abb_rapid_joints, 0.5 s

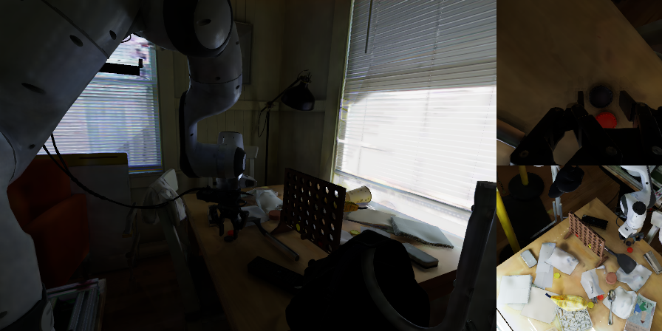R joints 3 38 31 -120 -36 146 21, 455 335 22, -1 -1 -100, -65 76 0, 50. Camera 182 -374 431, 43 88 -22, 90 -43 2
MoveAbsJ [3.3,37.7,30.9,-119.7,-36.4,146.2,21.0], vmax, fine, tool0;
g_MoveTo 50.3;

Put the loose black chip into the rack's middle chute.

MoveAbsJ [4.4,39.5,29.8,-118.5,-38.3,147.7,21.8], vmax, fine, tool0;
g_MoveTo 50.6;
